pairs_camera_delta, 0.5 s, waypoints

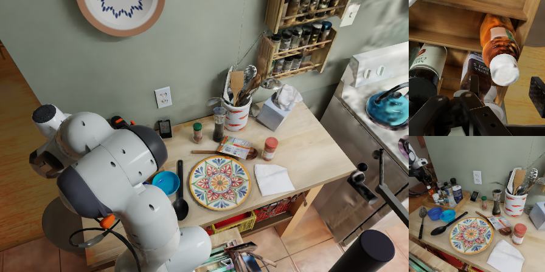R -502 83 1145, -11 44 89, -87 40 -30, 54. Camera 1126, 0 -61 -79

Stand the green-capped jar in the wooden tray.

position x=+171 y=-98 z=+41 rotation rx=+0.4 ry=+10.1 rz=+12.8 grip=+14
